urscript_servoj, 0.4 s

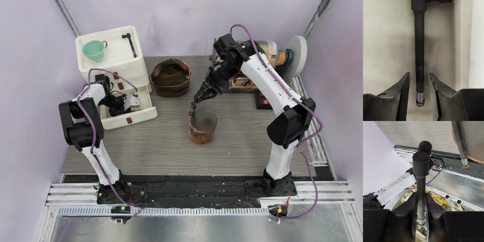R joints 27 108 115 -79 -35 58, 284 -24 264, -4 63 -78, -45 -71 -55, 11. L joints 9 111 77 -48 22 94, 388 332 28, 18 -36 -91, -98 -8 -16, 24. Camera -175 30 909, 49 2 -87, -4 -100 -4
servoj([0.4644, 1.8836, 2.0100, -1.3872, -0.6186, 1.0184]) # right
rq_move(224) # right
servoj([0.1597, 1.9425, 1.3370, -0.8323, 0.3876, 1.6453]) # left
rq_move(186) # left

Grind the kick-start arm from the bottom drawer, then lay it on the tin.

servoj([0.5559, 1.9757, 2.1693, -1.4761, -0.3191, 0.7257]) # right
rq_move(255) # right
servoj([0.1586, 1.9466, 1.3559, -0.8488, 0.3849, 1.6454]) # left
rq_move(187) # left
